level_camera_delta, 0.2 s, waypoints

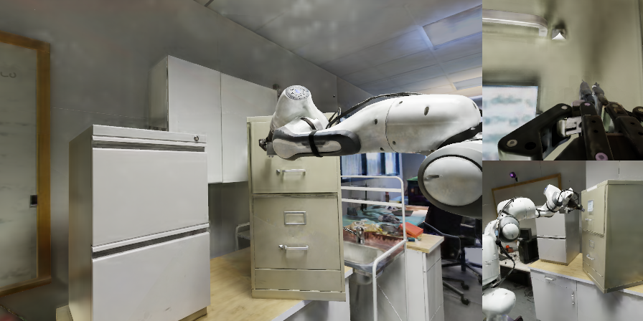R 124 -54 972, -11 43 90, -99 -3 -11, 8. Camera 552, 0 -3 100, 100 3 0

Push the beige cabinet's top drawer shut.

R500490500501501496528
